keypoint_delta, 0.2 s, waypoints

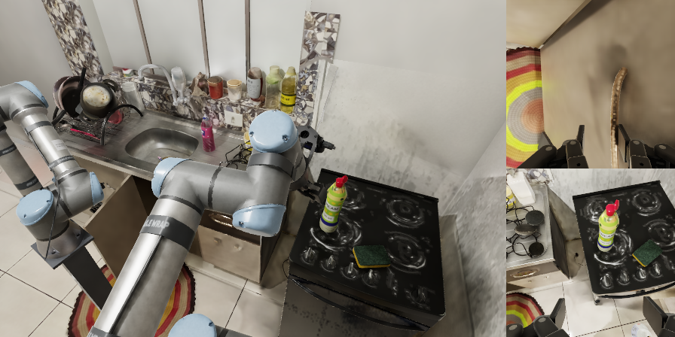R 113 531 512, 27 87 41, 82 1 -57, 87. L -732 1177 958, 52 85 -8, 81 -53 -25, 41. Camera 1628, 0 66 75, 100 0 0

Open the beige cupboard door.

L492499501498502503506498504
